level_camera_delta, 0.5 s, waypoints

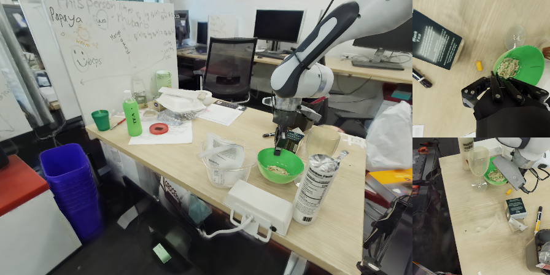R 280 452 619, -4 97 -22, -20 -23 -95, 5. Camera 505, 1 53 85, 100 -2 0

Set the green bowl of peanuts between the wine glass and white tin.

R501496502500500500550
